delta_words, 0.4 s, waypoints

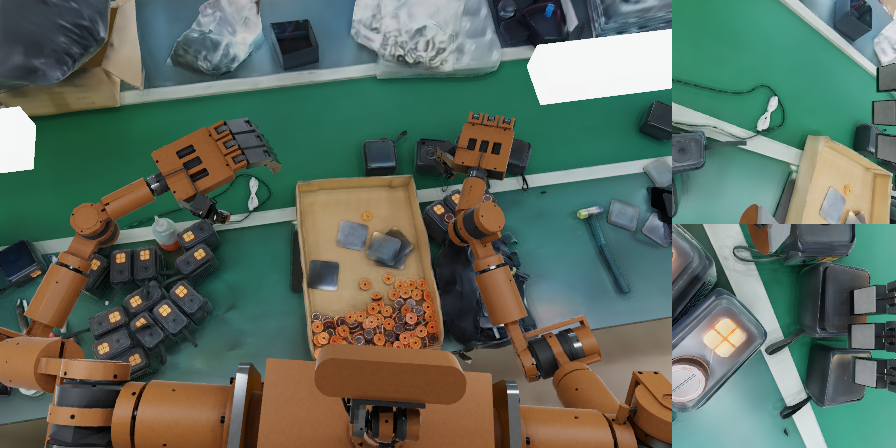R 337 1273 707, -5 98 -18, -94 -11 -33, 83, tips -130 -42 140, -186 -135 128, -164 -166 126, -139 -192 113. L -226 1135 553, -10 99 -2, 21 4 98, 114, tips -133 41 141, -208 171 111, -182 200 110, -153 225 99. Camera 1355, 1 92 39, 100 -1 0

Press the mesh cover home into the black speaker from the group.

R down 8 away 2 cw 1 close 1t501500500i501501498m500500500r500500500 L tipaway 0 close 1t499500500i500500500m500500500r500500500
